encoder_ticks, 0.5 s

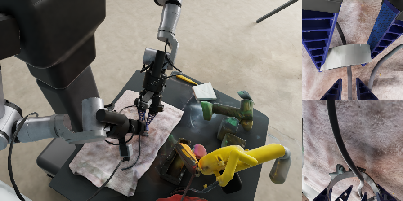R joints 0 -21 30 -113 -31 62 9, 264 -18 40, 30 47 -83, -87 -23 -44, 52. L joints -55 51 -95 -101 59 13 102, 257 10 33, 6 -68 -73, -100 -9 0, 19. Camera 494 -397 804, -27 55 -79, 90 44 0
2052,1811,2389,758,1699,2752,2148,52,1420,2633,972,896,2718,2194,3213,19

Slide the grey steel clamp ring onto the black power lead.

2038,1813,2394,764,1699,2767,2189,11,1349,2758,934,776,2784,2182,3238,21
